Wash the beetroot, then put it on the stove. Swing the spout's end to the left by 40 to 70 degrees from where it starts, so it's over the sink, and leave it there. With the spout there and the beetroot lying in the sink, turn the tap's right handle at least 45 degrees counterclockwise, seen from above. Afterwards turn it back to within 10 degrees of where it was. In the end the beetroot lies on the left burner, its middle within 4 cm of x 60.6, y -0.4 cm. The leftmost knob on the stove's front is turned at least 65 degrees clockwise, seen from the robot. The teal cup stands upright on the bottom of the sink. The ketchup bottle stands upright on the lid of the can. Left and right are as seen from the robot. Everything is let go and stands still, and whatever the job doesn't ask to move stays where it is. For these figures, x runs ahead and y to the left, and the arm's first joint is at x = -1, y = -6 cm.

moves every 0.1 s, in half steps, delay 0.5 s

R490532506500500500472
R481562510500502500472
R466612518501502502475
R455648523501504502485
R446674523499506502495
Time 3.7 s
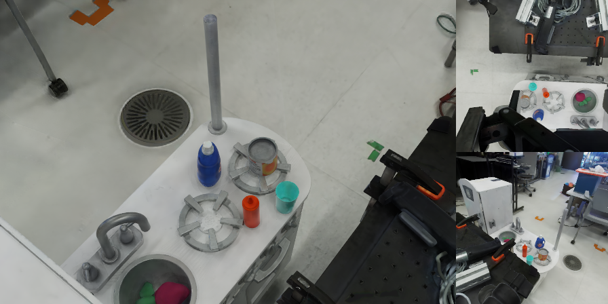C558 R550597362518598489443501418088e622526284

R444684525499508502500
R442686526499508502500
R442684526499508502500
R440682526501508504500
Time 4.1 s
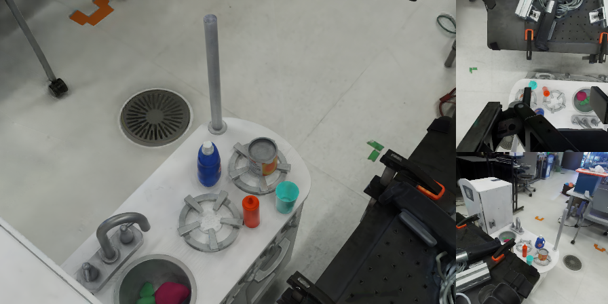C558 R548606364517598490443502418063e619526286

R439682528501510504500
R439682528501510504500
R439684530499508502500
R436684531499508502500
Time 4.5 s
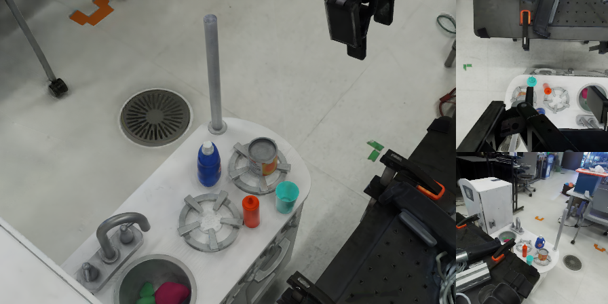C558 R540634368516598490442502419060e609527295

R433684534499508502500
R428684537501508502500
R428686539501508502500
R426690539499508502500
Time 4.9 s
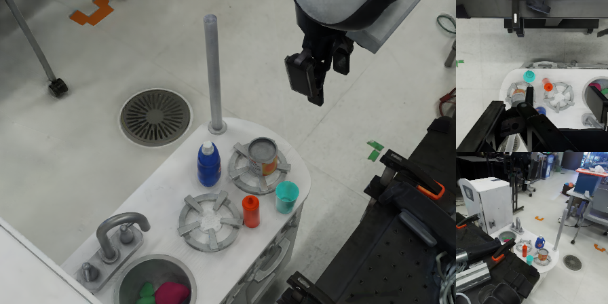C558 R532661372514599491439501420060e594531307

R426692539499510502500
R428692539501510504500
R430692540501508504500
R444686533501506504500
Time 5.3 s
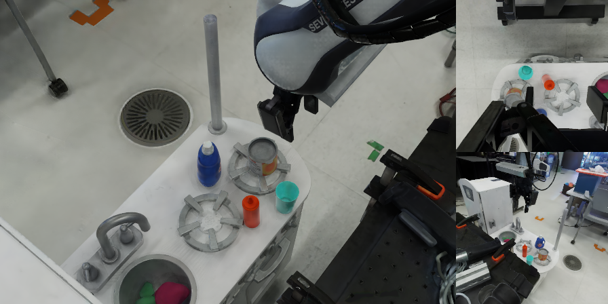C558 R525688375513599491438501422060e578542321

R456678526499506502500
R468664521499506502500
R475652516499506502500
R478630515501506504500
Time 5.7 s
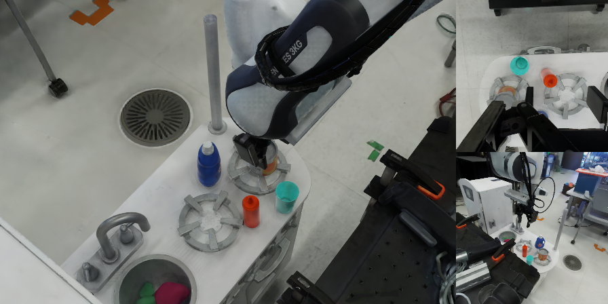C558 R517715379512599491436501423060e563561332

R480612513501506504500
R480574511499504504500
R483542510
R483516510499504504500
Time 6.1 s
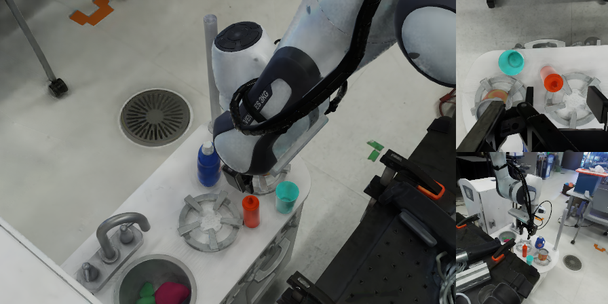C558 R513740381512599491435501424060e555581339

R485504509499506504500
R490500506499506504500
R493502502
R498504501
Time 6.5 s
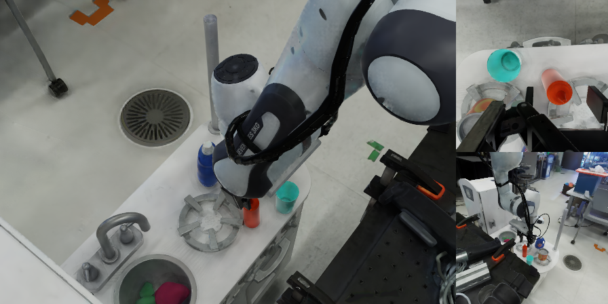C558 R513756381512599491435501424060e552595341

hold
hold
hold
hold
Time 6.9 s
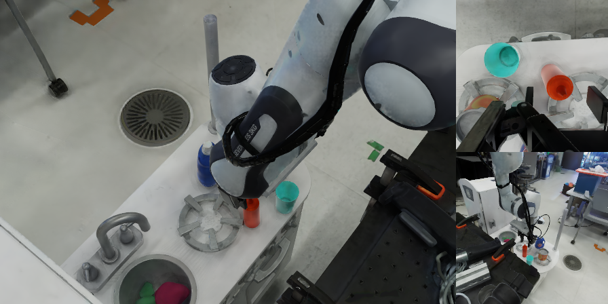C558 R511757382511599491435501424060e552597342

hold
hold
hold
hold
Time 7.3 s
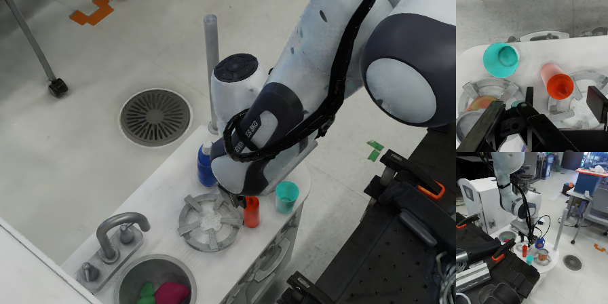C558 R511757383510599491433500425060e553598343

R500516500
R498536499
R498548499501498498490
R498554501501498498490
R497554503500498500492
R495552503
R495536505
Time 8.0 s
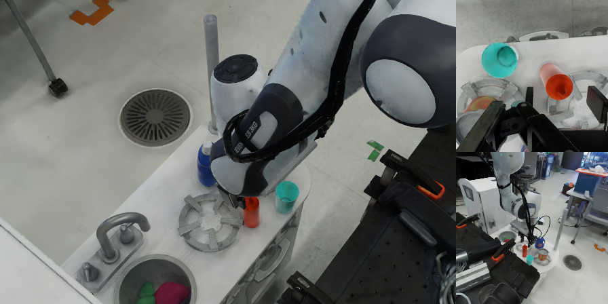C558 R511758382510599490433500426060e553599343

R495522505
R495508505502500501460
R495502505502500501460
R497498503502500501460
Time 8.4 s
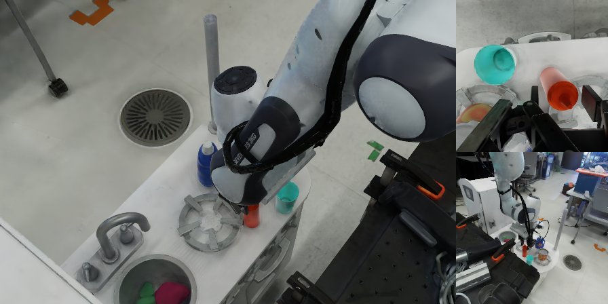C558 R511765382511599490433500425050e552605343

R499500502500500500463
R500500500500500500467
R502500501500500500468
R502500501500500500468
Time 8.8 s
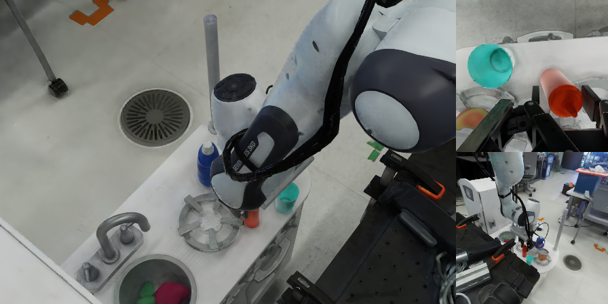C558 R511769382510599490433500425043e552609343

hold
hold
hold
hold
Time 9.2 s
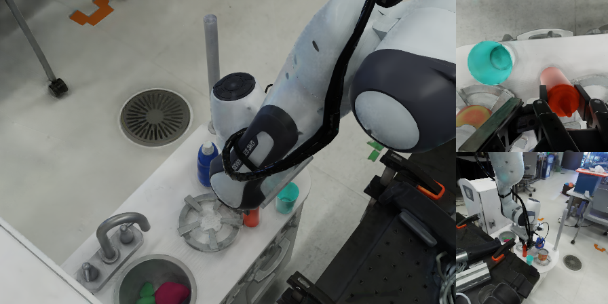C558 R510768383510599490433500425033e552608343

R502468501
R502434501
R502388501
R506350500
R518348517
R533360531497498495490
R549400566496498493490
R560438596496496493490
R558472604495496495490
R550494604495496495490
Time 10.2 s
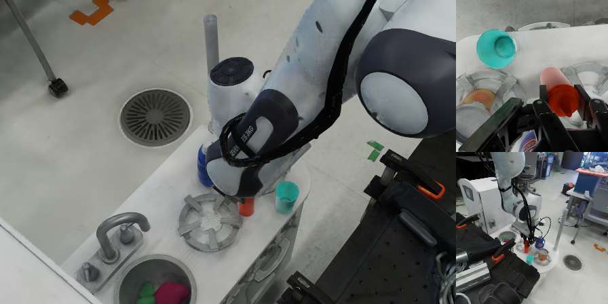C558 R507758386508599492433500426033e553601343

R534508592495494495490
R524520583497494495490
R511520554497494495490
R505516530499494496490
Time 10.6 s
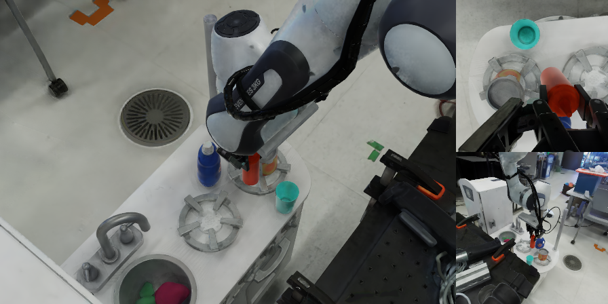C558 R511744397508599492432500427033e557591345

R503508513499492496490
R501502504499492496490
R503498503497492495490
R504496501497494495490
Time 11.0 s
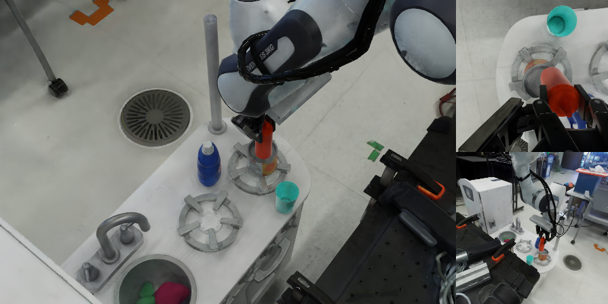C558 R517744410508599491431499427033e561595350

R504496501499494496490
R504498501
hold
hold
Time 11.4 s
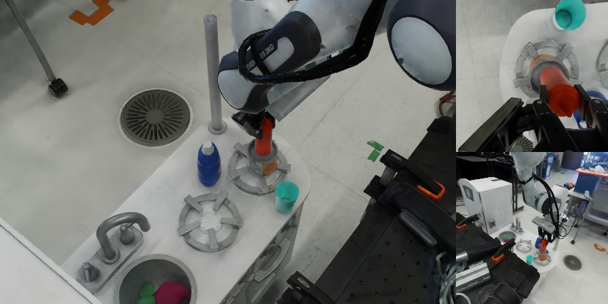C558 R517746413508599491432499427033e562598351

hold
hold
hold
hold
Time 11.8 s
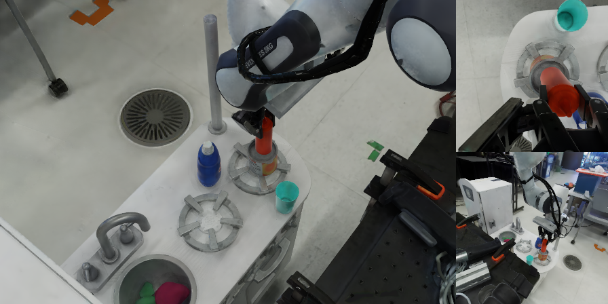C558 R517745413510599491434500425033e562598351

hold
hold
R499510502
R501520504
R501528504
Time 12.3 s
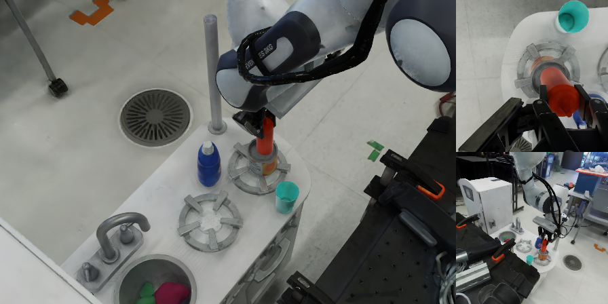C558 R517745413511599491434500425033e562599351

R501530504
R499530504
R497528505
R496518507
R496512507
R497506505499502502523
R497502505499502502523
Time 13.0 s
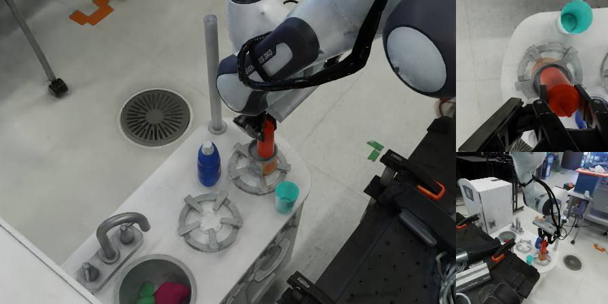C558 R518748413511599491434500425033e561601351

R497502503499502502523
R498502501499502502516
R500502500499502502506
hold
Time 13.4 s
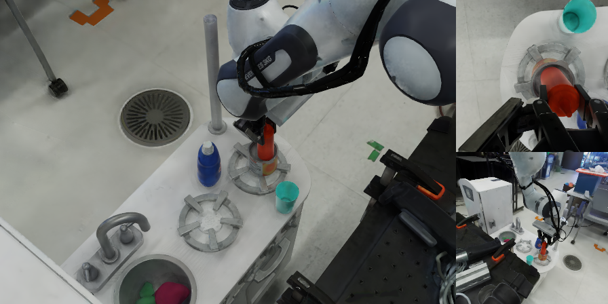C558 R518751413511599491434500425033e561604352

hold
hold
R496500499
R494500498
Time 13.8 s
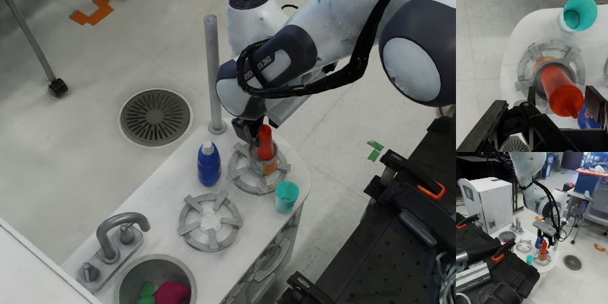C558 R517751414511599491434501425056e561604352

R495500497
R495500497
R495500497
hold
